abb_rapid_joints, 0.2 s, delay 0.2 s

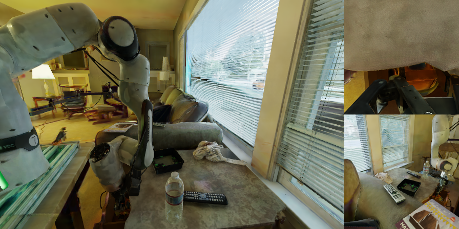R joints 18 62 -5 -131 146 149 58, 288 73 -55, 15 27 -95, -13 -95 -29, 48. Camera 362 -472 520, 24 93 -28, 97 -25 2
MoveAbsJ [17.6,62.0,-4.9,-131.1,146.1,149.4,57.6], vmax, fine, tool0;
g_MoveTo 48.2;

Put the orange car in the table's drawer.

MoveAbsJ [18.1,63.0,-5.2,-130.6,146.5,149.7,57.6], vmax, fine, tool0;
g_MoveTo 7.5;
